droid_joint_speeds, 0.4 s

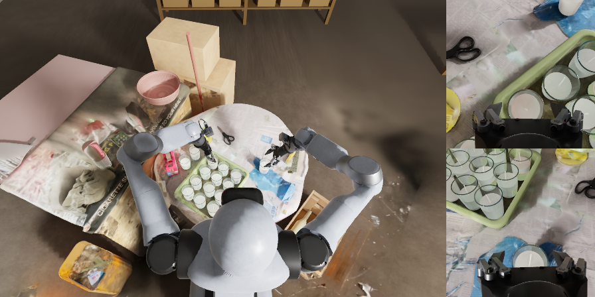R joints -147 -43 89 71 55 -8 -56, 563 -198 122, 9 53 -84, 99 -16 0, 82. L joints 136 65 -70 -71 -79 23 35, 600 101 115, 10 -33 -94, -95 -31 0, 82. Camera -136 38 1261, 57 0 -82, 0 -100 -1

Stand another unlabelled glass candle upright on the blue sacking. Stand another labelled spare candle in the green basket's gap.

[0.18, -0.39, -0.04, 0.33, -0.20, -0.30, 0.02, 0.08, 0.04, -0.06, 0.11, 0.46, 0.17, -0.25, 0.45, 0.07]
